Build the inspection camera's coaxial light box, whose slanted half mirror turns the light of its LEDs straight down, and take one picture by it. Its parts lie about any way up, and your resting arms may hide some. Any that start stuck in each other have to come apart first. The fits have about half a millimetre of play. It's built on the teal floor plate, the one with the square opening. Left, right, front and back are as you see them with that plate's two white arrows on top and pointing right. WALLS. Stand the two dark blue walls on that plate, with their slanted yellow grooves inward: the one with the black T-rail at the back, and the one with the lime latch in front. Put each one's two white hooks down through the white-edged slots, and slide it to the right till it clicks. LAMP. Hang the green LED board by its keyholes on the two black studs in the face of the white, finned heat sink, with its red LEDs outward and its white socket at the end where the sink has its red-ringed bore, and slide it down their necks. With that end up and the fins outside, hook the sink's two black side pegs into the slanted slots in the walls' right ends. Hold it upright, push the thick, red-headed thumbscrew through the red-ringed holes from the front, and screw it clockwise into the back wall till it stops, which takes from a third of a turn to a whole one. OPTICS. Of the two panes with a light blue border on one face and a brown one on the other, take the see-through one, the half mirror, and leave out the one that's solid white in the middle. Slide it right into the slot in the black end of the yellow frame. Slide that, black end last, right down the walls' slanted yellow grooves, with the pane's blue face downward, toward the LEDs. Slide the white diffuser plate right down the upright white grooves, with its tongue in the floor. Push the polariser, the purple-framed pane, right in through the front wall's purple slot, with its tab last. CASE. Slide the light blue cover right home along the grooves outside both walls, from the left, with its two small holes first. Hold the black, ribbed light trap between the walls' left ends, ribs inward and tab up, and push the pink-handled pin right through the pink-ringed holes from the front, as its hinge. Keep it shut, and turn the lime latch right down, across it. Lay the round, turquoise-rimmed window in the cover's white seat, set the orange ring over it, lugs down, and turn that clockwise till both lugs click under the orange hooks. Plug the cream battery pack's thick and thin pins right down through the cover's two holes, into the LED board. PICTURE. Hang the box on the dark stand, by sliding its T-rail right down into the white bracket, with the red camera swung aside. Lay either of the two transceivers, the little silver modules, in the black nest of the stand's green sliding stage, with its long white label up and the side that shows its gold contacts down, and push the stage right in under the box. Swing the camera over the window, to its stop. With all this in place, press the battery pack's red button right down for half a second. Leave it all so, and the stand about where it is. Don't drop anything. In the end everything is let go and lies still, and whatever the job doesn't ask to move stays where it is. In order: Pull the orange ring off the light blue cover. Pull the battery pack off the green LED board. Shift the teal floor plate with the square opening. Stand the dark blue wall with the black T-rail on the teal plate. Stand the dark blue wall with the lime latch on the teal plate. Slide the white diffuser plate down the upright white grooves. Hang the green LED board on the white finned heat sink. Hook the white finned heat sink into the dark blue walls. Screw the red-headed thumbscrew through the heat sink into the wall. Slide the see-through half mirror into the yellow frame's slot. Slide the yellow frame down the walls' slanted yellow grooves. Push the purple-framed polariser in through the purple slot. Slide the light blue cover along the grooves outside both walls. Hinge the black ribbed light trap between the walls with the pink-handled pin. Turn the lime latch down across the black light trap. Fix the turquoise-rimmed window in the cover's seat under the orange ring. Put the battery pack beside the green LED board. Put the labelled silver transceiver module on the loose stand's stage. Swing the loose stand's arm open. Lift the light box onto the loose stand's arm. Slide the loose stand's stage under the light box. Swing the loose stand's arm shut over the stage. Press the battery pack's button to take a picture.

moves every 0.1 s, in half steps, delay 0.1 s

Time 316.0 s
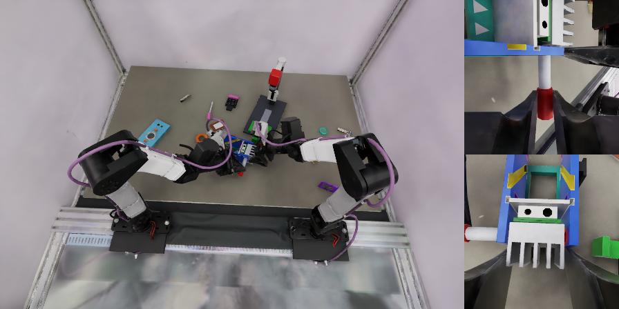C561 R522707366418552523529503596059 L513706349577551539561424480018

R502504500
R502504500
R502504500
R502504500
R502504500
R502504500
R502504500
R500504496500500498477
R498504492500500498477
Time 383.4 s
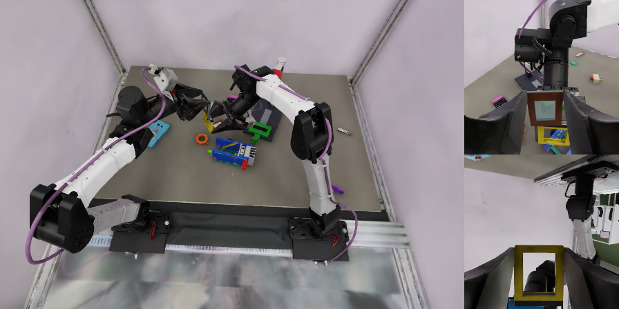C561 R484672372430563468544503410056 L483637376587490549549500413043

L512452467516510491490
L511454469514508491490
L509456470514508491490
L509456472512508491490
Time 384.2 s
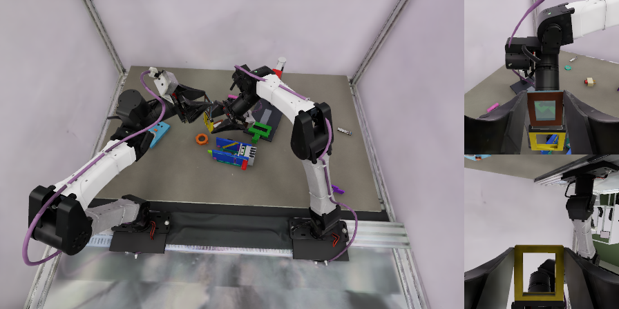C561 R484671372430563468544503410056 L485633372588484544545504411043

L500486498
L500494504
L500498504
R500504500 L500498506
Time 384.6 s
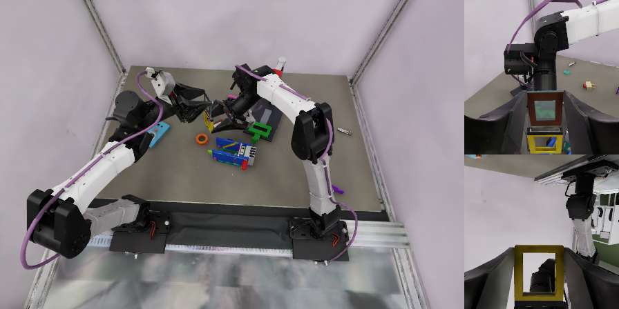C561 R484671372429563468544504410056 L485631372589482543544505411043

R500504500 L500500506
R500504500 L500502504
R500504500 L500506504
R500504500 L500506504
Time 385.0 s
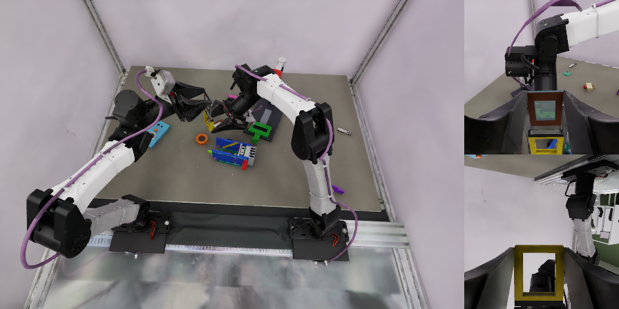C561 R484671372429563468544504410056 L485630372588482543545505411043

R500504500 L500506504
R500504500 L500506502
R500504500
R500504500
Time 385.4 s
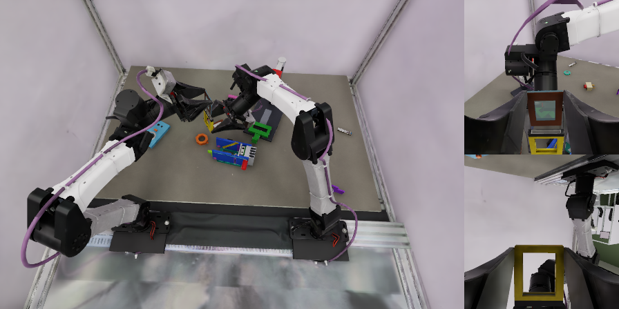C561 R484671372429563468544504410056 L485631372589483543544505411043

hold
R500504500 L500508500
L500514502500500504490
L502520502
L504524502500500506490
L504530502500500506490
L504530502502500506490
L504530502500500506490
L504526500
L504522500
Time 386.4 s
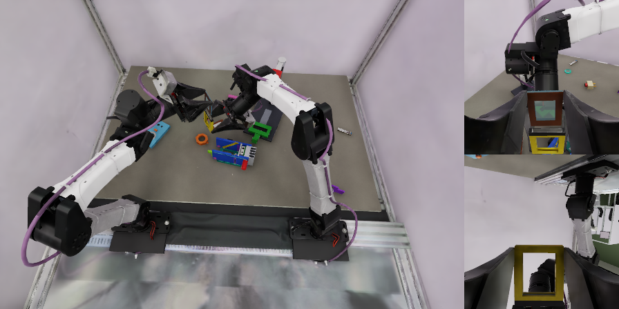C561 R484671372429563468544504410056 L485632373589483543545505411043

L504522498
L502522498
L502520500
L500512500
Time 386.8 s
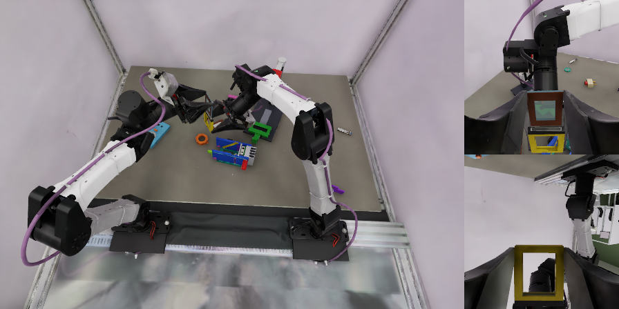C561 R484671372430563468544504410056 L485634372589485543544506410043

hold
hold
hold
hold
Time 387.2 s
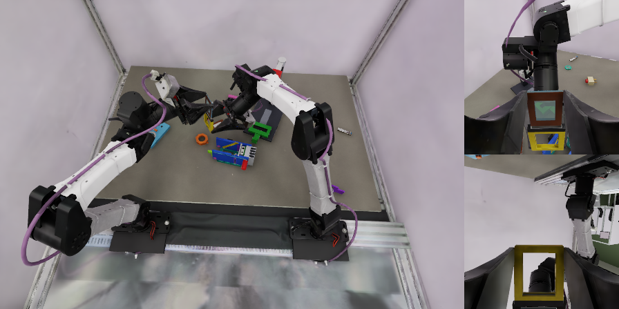C561 R484671372430563468544504410056 L486635372589485543544506411043

hold
L500504500502500498490
L500510502502500496490
L502514502504500494490
L502510502502500494490
hold
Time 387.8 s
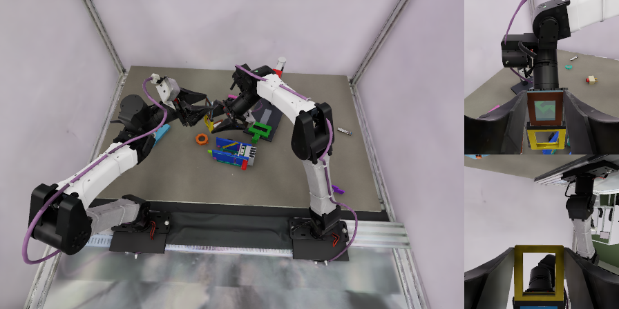C561 R484671372430564468544504410056 L486638372589484543544508411043

L500494502
L502494502
L502494502
L500494502
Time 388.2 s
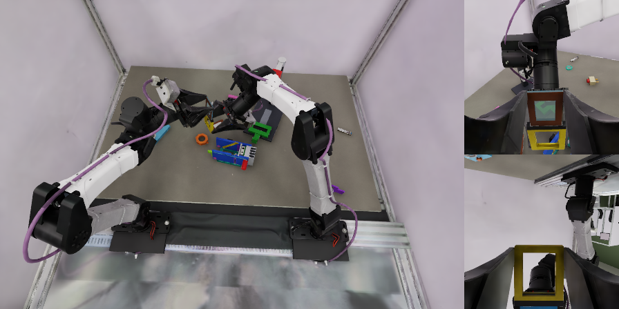C561 R484671372430564468544504410056 L486638372589483543544508411043

L500494502
L500494500
L500494500
L500494500
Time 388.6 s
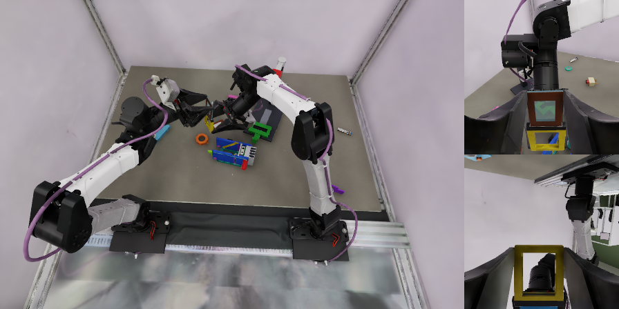C561 R484671372430564468544504410056 L486638373589483543544506411043

L500496500
L500496500
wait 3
L500498502502500496490
L498498504504500494490
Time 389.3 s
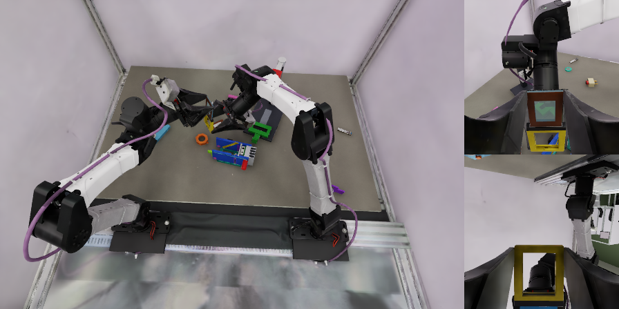C561 R484671372430563468544504410056 L486637373589482543544506411043

L498500504504500494490
L498506504
L498512502
L496516502
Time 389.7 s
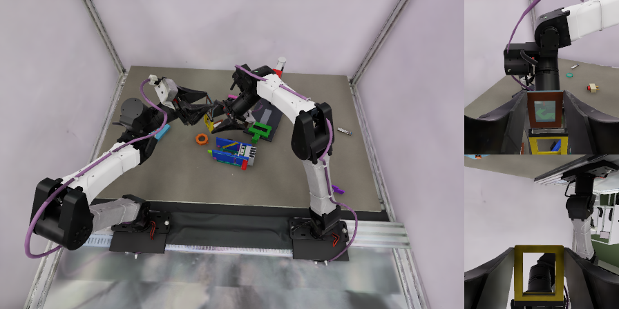C561 R484671372430563468544504410056 L486635373588477542544508411043

L496518502494500502490
L496520502492500502490
L498520502492500502490
L500516500494500502490
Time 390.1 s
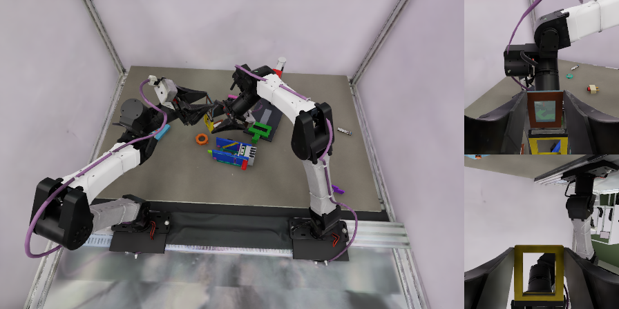C561 R484671372430563468544504410056 L486635373588477542544508411043

L500514500
L500510500
L500506502
L500506502
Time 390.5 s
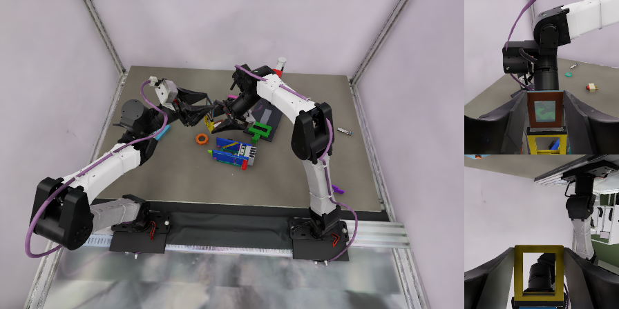C561 R484671372430563468544504410056 L486637373588478542544507411043

L500506502
L500504500
L500504500
L500504500
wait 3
L498504500
L498504498
L498504498
L498504498
L498504498
L498504498
L498504498
L498504498
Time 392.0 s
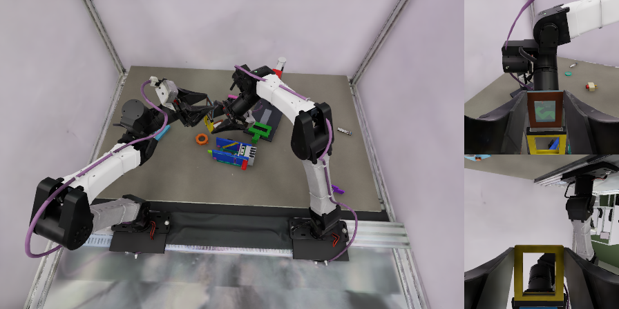C561 R484672372430564468544503410056 L486637373588479542544506411043

R500496500
R500496500
R500494500
R500496500
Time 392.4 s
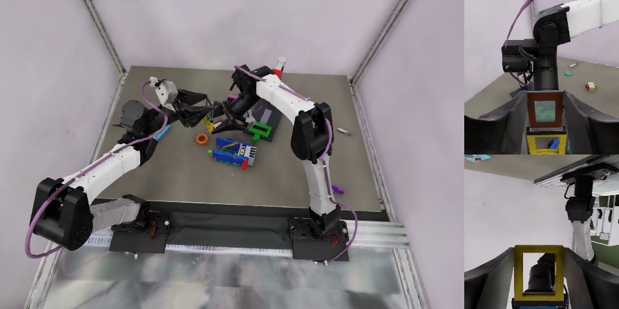C561 R484672372430564468544503410056 L486637372588478542544506411043

R500496502
R500496502
R500496500
R500496502 L496500500500500498490
R500496500 L492500498
R500496500 L492500498
R500496500 L496500498
hold
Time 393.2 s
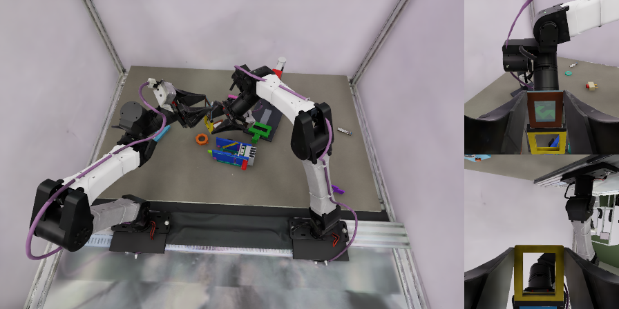C561 R484671372430563468544503410056 L485639372588479542544506410043

L500488500
L502480500504500496490
L502478500506500496490
L500478500506500496490
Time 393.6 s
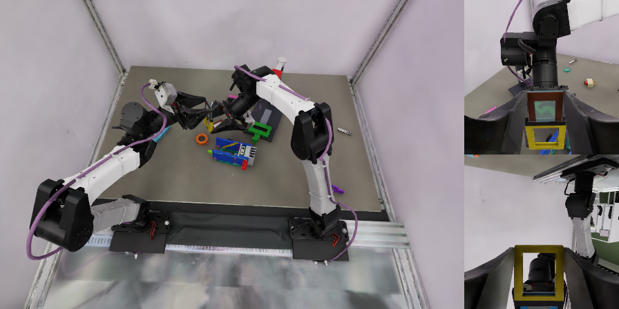C561 R484671372429562467545503411056 L485640372588480543544504410043

L500478500506500496490
L500478500506500496490
L500480500506500496490
L500480500506500496490
L500482500506500496490
L500486500
L502490502
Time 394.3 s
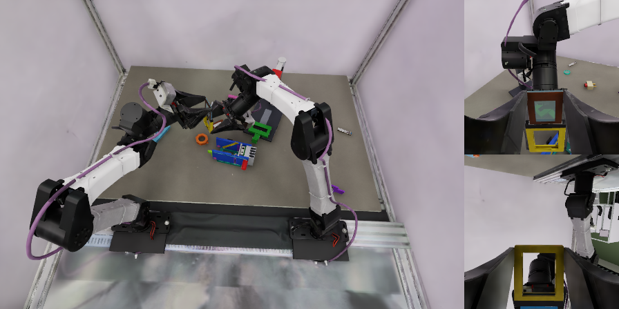C561 R484671372429563467545503411056 L485638372588478542544505410043

L502496502
hold
L500504502
L500506502
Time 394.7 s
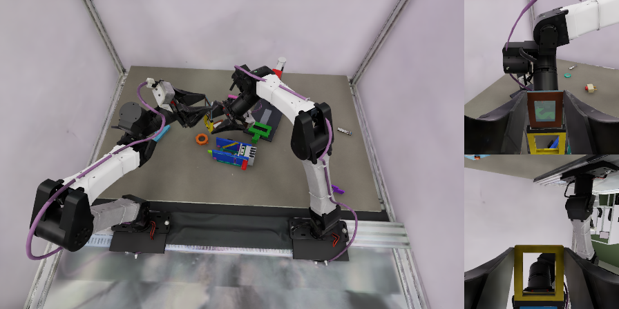C561 R484671372430564468544503411056 L485637372588476542544506410043

L500506502
L500506502
L500504500
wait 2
L502506498498498504490
L504508498
L504508498
L502506500
L502506498
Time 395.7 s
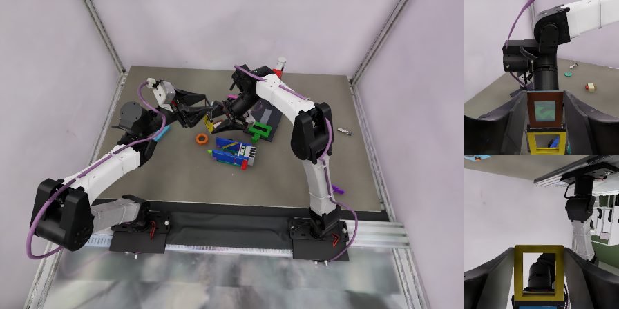C561 R484672372430564468544504410056 L485637372588477542545506411043

L500504498
R498496498 L500506498
L500506498
hold
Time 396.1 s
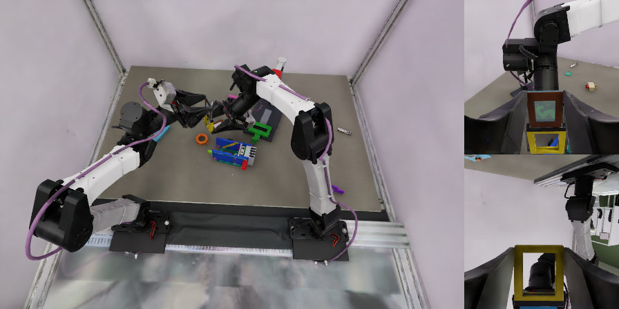C561 R484672372430564468544504410056 L485638372588479543545505411043

hold
hold
hold
L500504500
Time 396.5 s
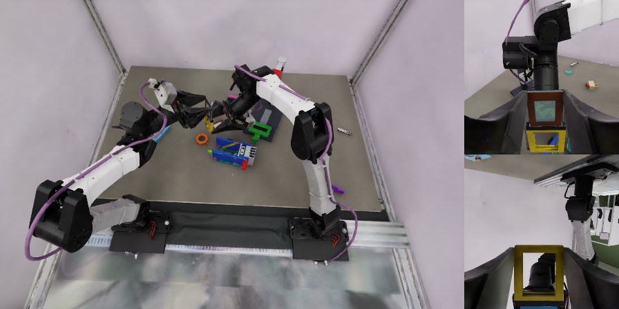C561 R484671372430564468544504410056 L485638372588479543545506411043

L498512500
R500496500 L498520500
R500496500 L496528500
R500494500 L496536500
R500494500 L498542500
R500494500 L498550500
R500494502 L498556502494502500490
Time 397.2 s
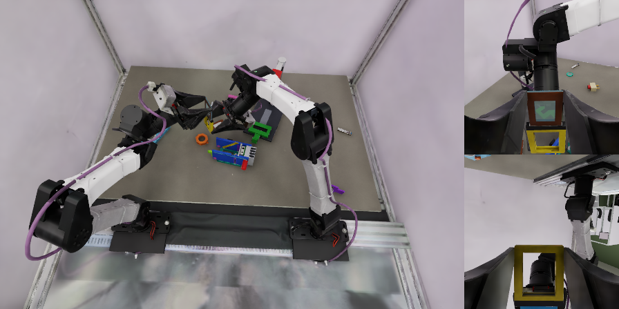C561 R484671372430564468545504411056 L485638371587475542545509411043

R498492502 L498562504492502502490
R498492502 L498568506488502503490
R498492500 L498570508484502505490
R498494500 L496576510480502505490
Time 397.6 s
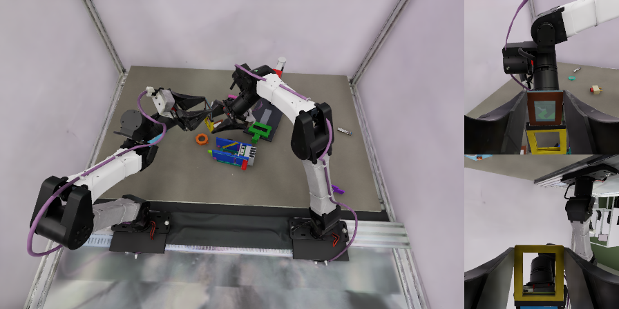C561 R484671373430565469545505411056 L484638371587471540545513412043

R498494500 L496582510478502507490
R498494498 L496586510476502507490
R496494498 L497584512474500507490
R498494498 L497584512472500509490
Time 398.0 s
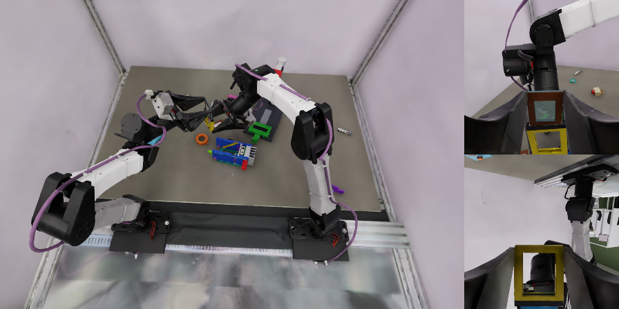C561 R485671373430565469545505411056 L484638370587468538545515412043

R496494498 L497584514470500509490
R496494498 L499584514471500511490
R498494498 L499584514471500511490
R498496498 L499586514471500511490
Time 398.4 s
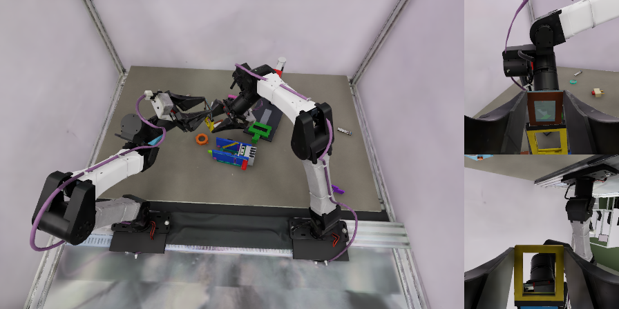C561 R484671373430565469545505411056 L484638370586468538545515412043

R498496498 L499582512471500511490
R498490498 L498574510472500509490
R498484498 L500568508474502509490
R498482498 L500568510474502509490
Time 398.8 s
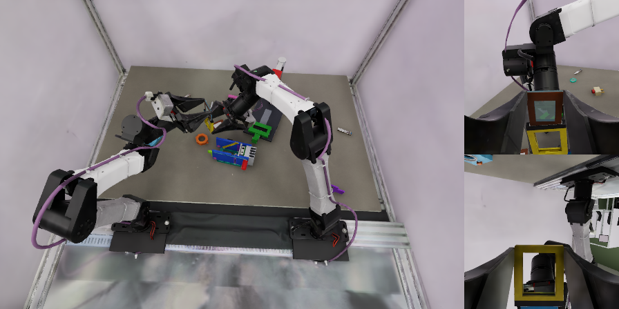C561 R484673373431566468545504411056 L484640370586468539545514412043

R498484498 L500568510475502511490
R498484498 L502566508475502511490
R498484498 L502566508475500511490
R498484498 L502568508475500511490
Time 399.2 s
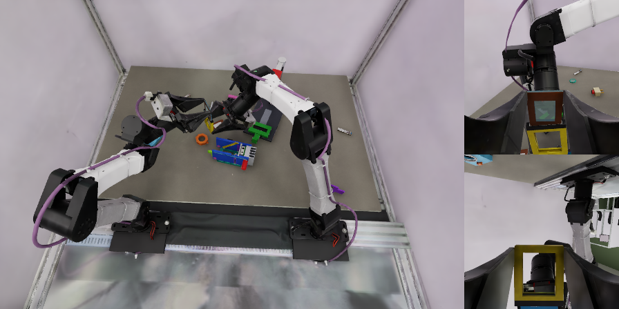C561 R484672373431565468544503410056 L484640371586468539545514412043

R498484498 L502568510475500511490
R498484498 L502568508475500511490
R498486498 L502568508475500511490
R498486498 L502568508475500511490
R500500500500500500490 L500500500500500500490
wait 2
L500506502
R502504502 L500508502
R502504502 L500508502
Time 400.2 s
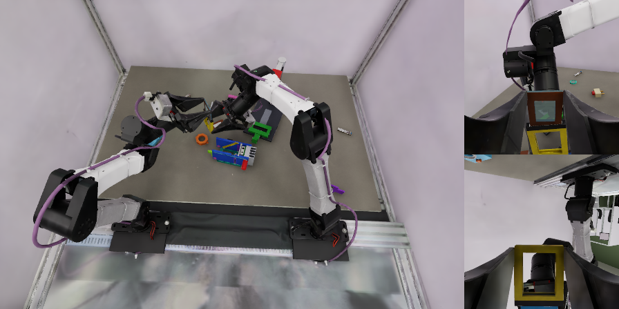C561 R484672373431564468545503411056 L484639370586467539545515412043

R502504502 L502508506492500502490
R502504502 L504508508486500505490
R502504502 L505508512480500507490
R502506502 L505510514476500509490
R502506502 L507510516474498509490
R500508504 L507512516474498507490
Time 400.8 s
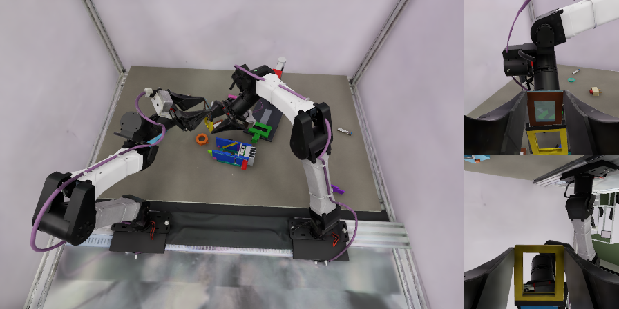C561 R484671372431564467544500410056 L484639371587471540544511411043

R500508504506498500490 L505514514478498505490
R500508504508498500490 L502514510484498503490
R500508504508498500490 L502512508488498503490
R502508504508498500490 L502506506492498500490
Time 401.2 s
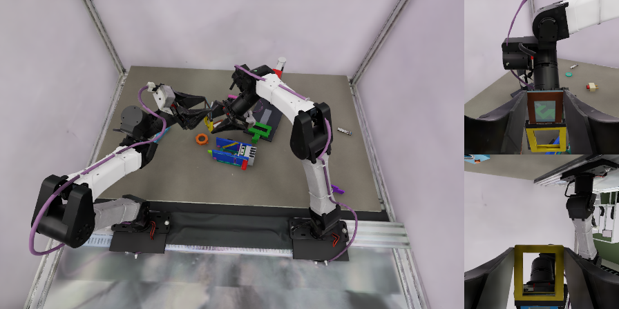C561 R484671372430564467543501410056 L484640373587476542545506411043

R502508502506498498490 L502504504492500500490
R502508500 L502504504
R504508500
R504508498
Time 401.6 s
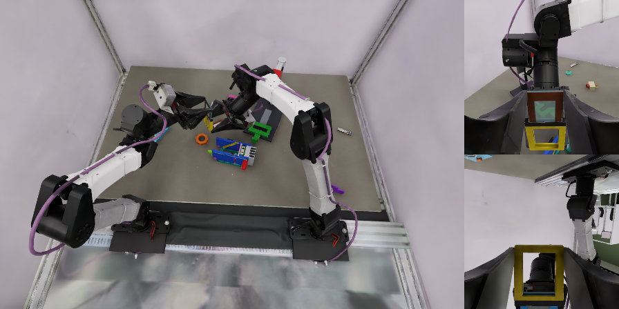C561 R484671373430564468544503410056 L484641373587478543545504411043

R504508498
R504508498 L502494500
R504508498 L502494500
R504510498 L502492498
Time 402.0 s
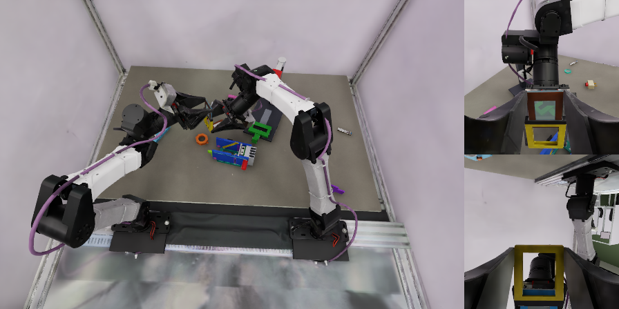C561 R484671373430564468544503410056 L484641373587479544545502411043

R504510498 L500492500
R502510498 L500494500
R502510498 L498494500
R502508498 L500500500
R502508498 L498506498
R502506498 L500512498
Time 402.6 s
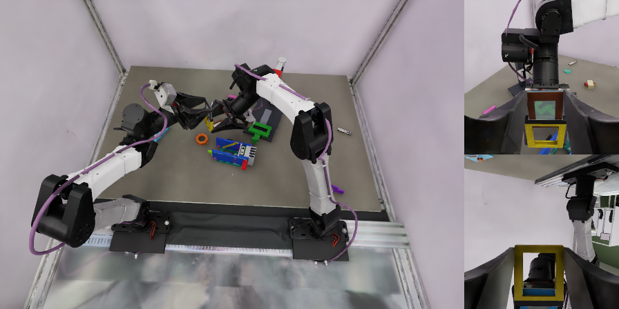C561 R484671373431565469544504410056 L484642373588479544545502411043

R502504498 L498516496
R502502496 L498520496506500500490
L496526494
R500498496 L498530494
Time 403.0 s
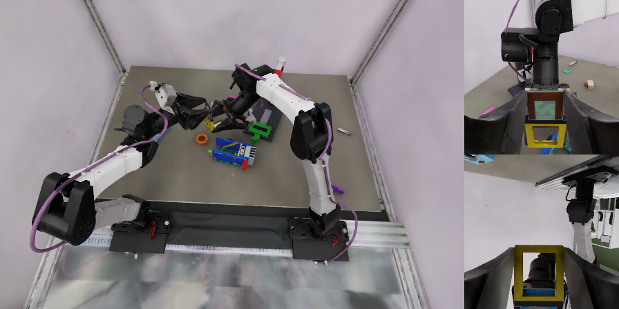C561 R485672373432566470544504410056 L485643373587477543545503411043

R498496496 L496532494
R498494496 L496536494
R498492496 L496534494
R498492498 L496528494
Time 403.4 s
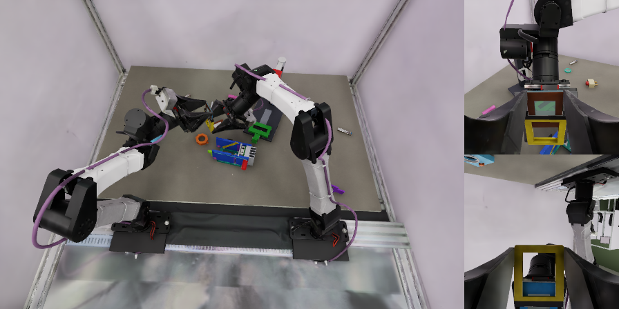C561 R485672373432566469544503410056 L484646373587478543545503411043

R496492498 L496524494
R496492500 L496520494
R496492500 L496518494
R496492500 L496514494
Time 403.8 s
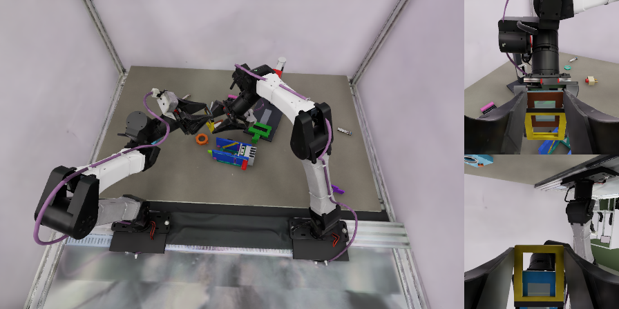C561 R485672373432566469544503410056 L484649373587478543545502411043

R496492500 L496510494
R496492500 L496506494
R496492502 L496504496
R496494502 L496504496506500502490
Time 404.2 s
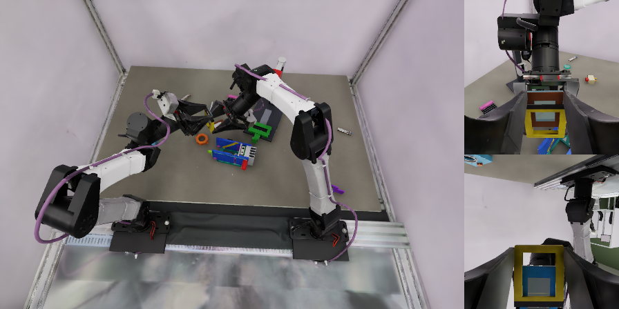C561 R485671373432566468544502410056 L484649373587479543545502411043

R498498502 L496502496
L496502496
L498502496
L498502496
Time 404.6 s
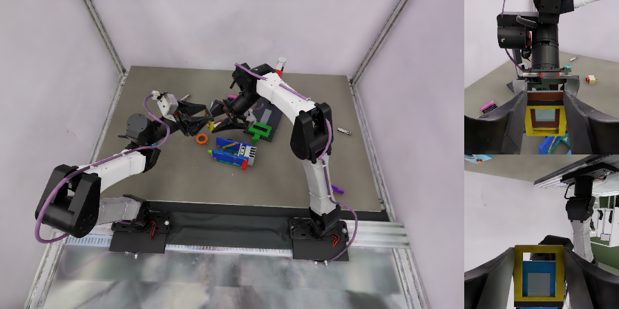C561 R485671372431565468544503410056 L484649373587478543545503411043

hold
hold
hold
hold
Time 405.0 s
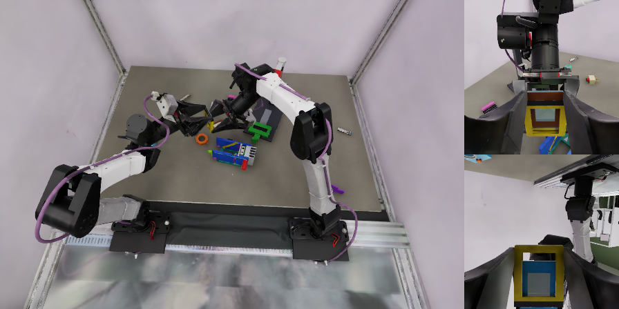C561 R484671373431565468544503410056 L484649373587477543545504411043

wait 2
L500502500500500500530
L500502500500500500530
L500502500498502500526
R502504502 L508502494496506500500
